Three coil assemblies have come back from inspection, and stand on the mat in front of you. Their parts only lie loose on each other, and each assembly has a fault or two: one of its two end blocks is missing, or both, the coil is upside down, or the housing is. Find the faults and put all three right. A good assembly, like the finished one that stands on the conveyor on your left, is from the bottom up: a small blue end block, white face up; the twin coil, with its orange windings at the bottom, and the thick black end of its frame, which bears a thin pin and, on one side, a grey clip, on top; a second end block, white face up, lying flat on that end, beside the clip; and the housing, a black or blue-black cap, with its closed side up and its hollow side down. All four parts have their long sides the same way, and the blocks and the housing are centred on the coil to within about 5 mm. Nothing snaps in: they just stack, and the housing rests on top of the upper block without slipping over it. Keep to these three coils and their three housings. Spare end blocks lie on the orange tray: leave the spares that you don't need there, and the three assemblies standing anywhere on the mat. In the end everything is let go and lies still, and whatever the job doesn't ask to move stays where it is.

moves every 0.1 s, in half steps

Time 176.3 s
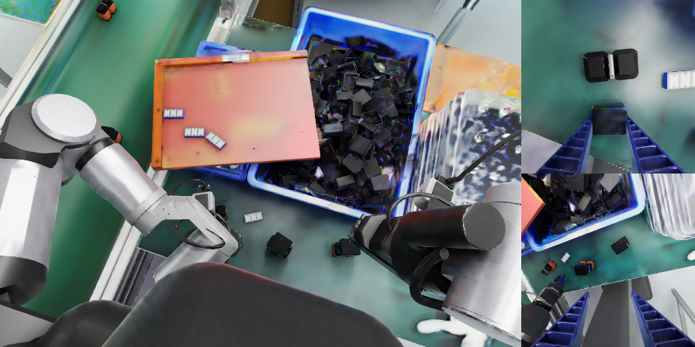C572 R546646265492598519581518444057e607575218 L477706277497597526599500513043e431612297

L498504501498500501518e495510495
L498502501501500502513e495510497
hold
hold
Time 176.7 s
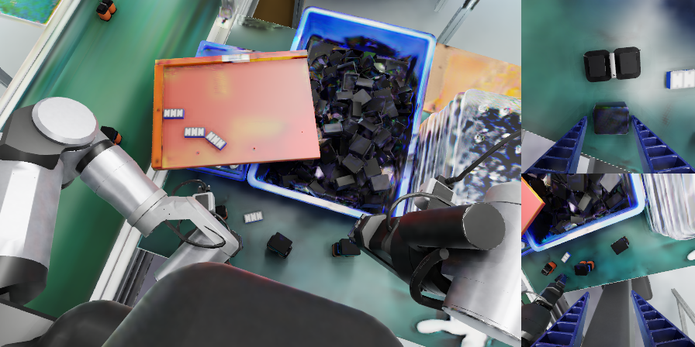C572 R546646265492598519581518444057e607575218 L477707276496597526599501513058e431613297

hold
hold
L501480504
L500460508504500499500
L499450534515498502513
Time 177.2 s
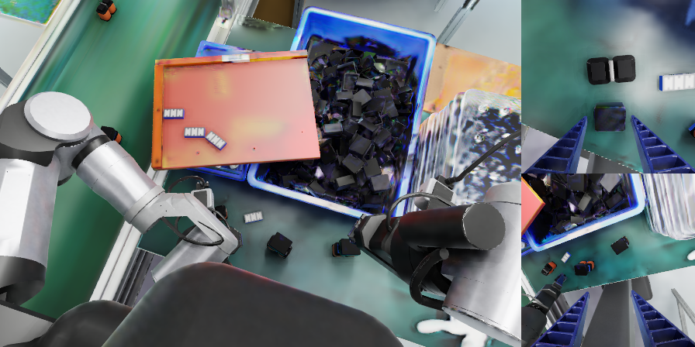C572 R546646265492598519581518444057e607575218 L477702279496596529599500514061e431610298

L496450553526494505513
L498456552526494503508
L501464541521496502500
L500480523511498501500e518480505
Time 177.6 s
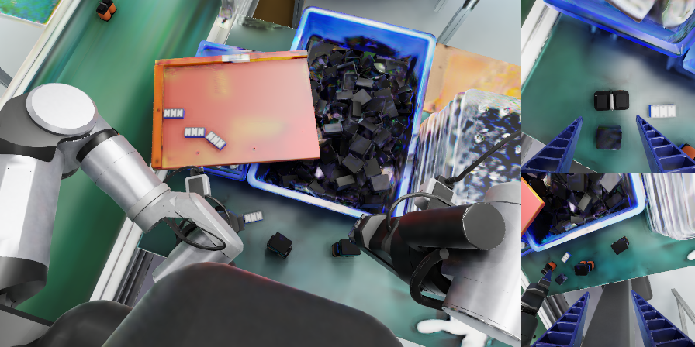C572 R546646265492598519581518444057e607575218 L476694288492590543598500519071e434607299

L502494506e512484505
hold
L497500497
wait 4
L498508509505498503500
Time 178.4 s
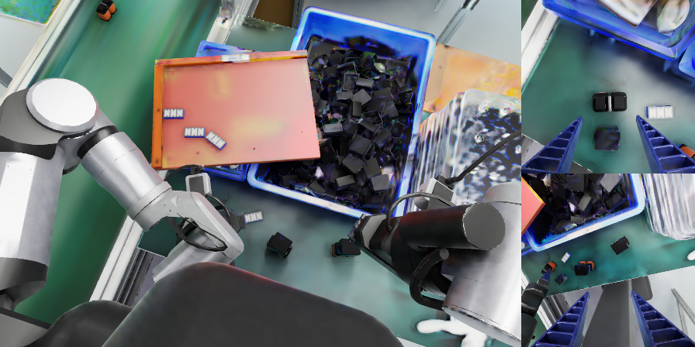C572 R546646265492598519581518444057e607575218 L476693289492590544598500518071e435605299

L497516519509498504500
L496520524511496503500
L494520522511496501500
L497524513506498500500
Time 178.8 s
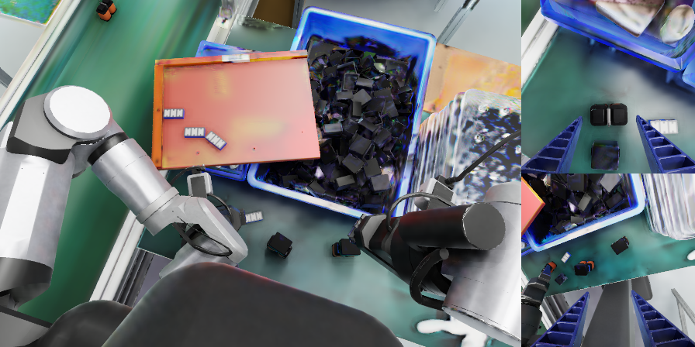C572 R546646265492598519581518444057e607575218 L476697293490586550598500520071e438608299

L497528505e510512497
L498530501e507514496
L499528502
L501522502
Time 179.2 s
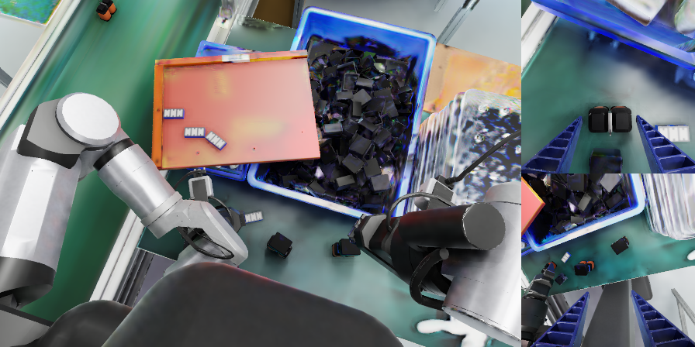C572 R546646265492598519581518444057e607575218 L475703293489586550598500521071e439611298

L501518502
L501518502
L500512500500500500472
L500504500500500500472e495512495
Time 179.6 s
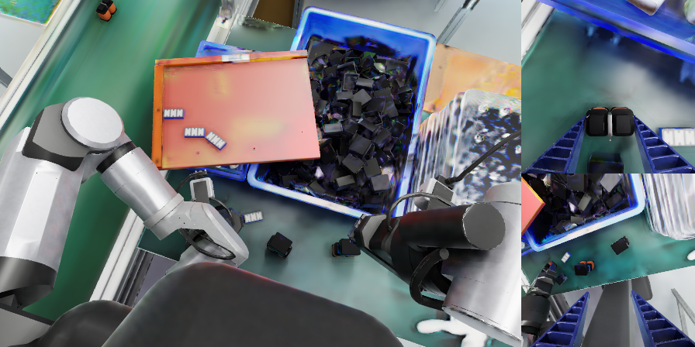C572 R546646265492598519581518444057e607575218 L475705293489586550598500520057e439612297

L500502500500500500483e493510498
L500502500500498500489
L500500500500500500489
L500500500500500500489
L508486500
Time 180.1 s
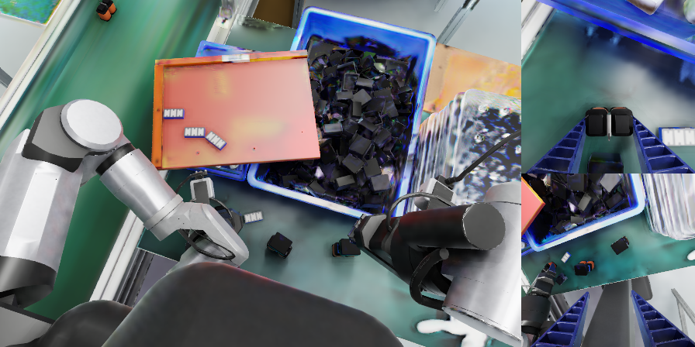C572 R546646265492598519581518444057e607575218 L475705293489586550598500521055e439613297

L516470500
L535460501
L546462500
L532476502
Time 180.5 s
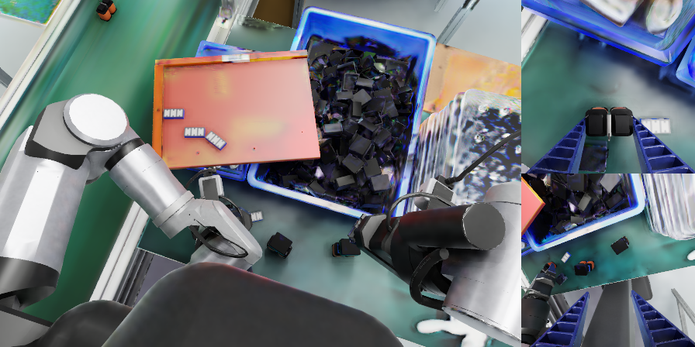C572 R546646265492598519581518444057e607575218 L481699292489586550598500520055e443611298

L512490505
hold
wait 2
L513498501
L525500499
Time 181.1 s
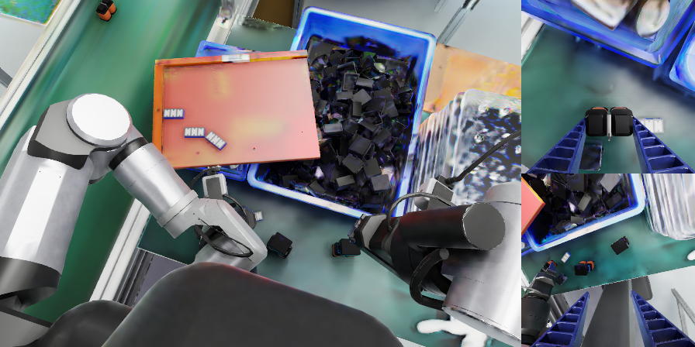C572 R546646265492598519581518444057e607575218 L483698293489586550598500520055e445610298

L533500499
L527498499e537482498
L527498499e539478500
L530500502
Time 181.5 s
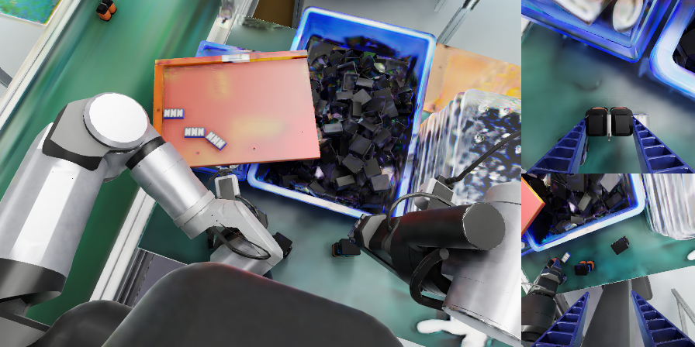C572 R546646265492598519581518444057e607575218 L489698292489586550598500520055e451609297

L529502500
L531500498
L531498498e534488495
L523498500e530482496
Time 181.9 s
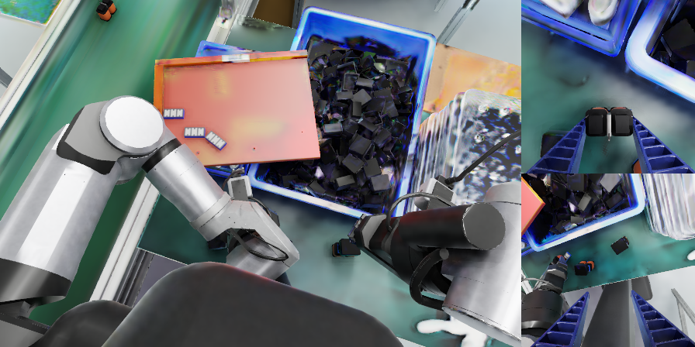C572 R546646265492598519581518444057e607575218 L495698292489586550598500521055e457608296

L518508504
L515522500
L514524498
L506518500
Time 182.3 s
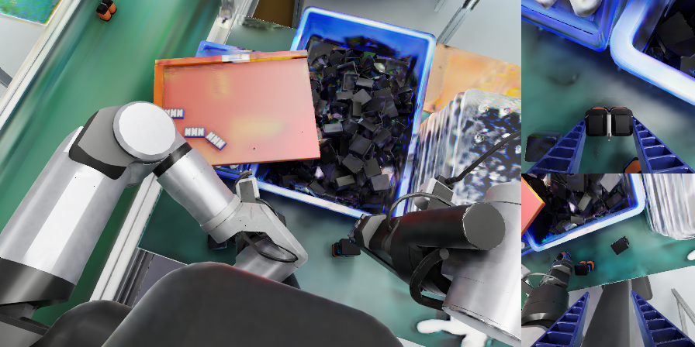C572 R546646265492598519581518444057e607575218 L498701292489586550598500521055e460609295

L502514499
L500510500500500500515
L499504498500500500515
L498502501500500500511
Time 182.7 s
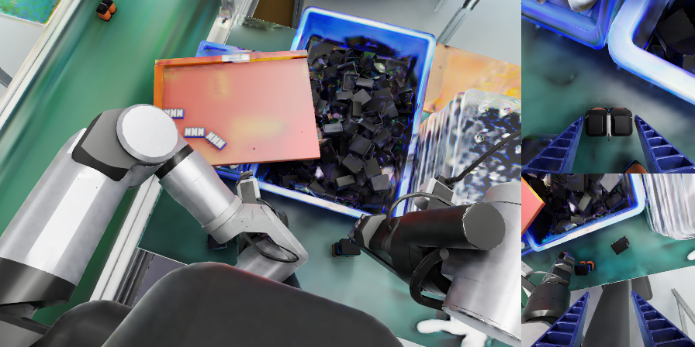C572 R546646265492598519581518444057e607575218 L498702292489586551598500521068e460609294

hold
hold
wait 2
L499478498
L499452498
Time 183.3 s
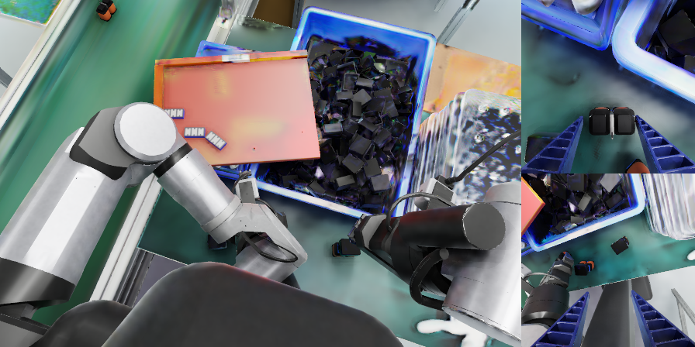C572 R546646265492598519581518444057e607575218 L497700292489586550598501521068e460607295

L504418501
L504400501
L499392513499494498469e495402514
L492396525499486498469e489392511
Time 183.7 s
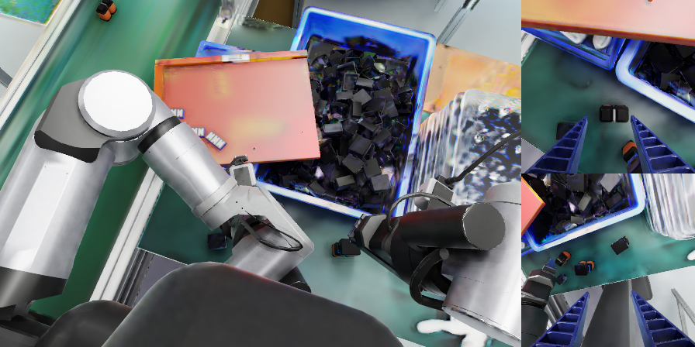C572 R546646265492598519581518444057e607575218 L496681293486586549597502525049e457594298

L486408547501476496481
L475426554498468494500
L469440560497464497500
L469444560497464497500e460440498
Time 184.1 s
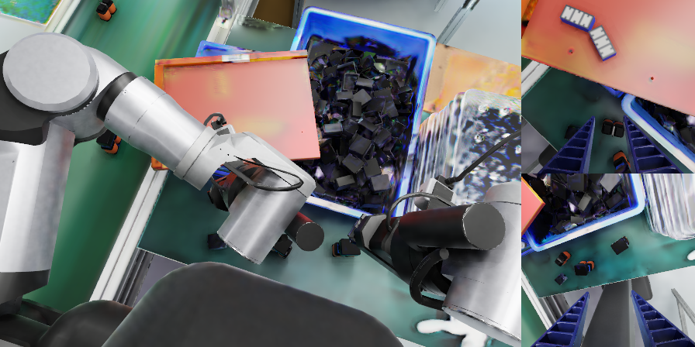C572 R546646265492598519581518444057e607575218 L490667304478588543589500546038e449582299

L475452552497468497500e470440496
L480458547499474498500
L488478526499486498500
L496492509
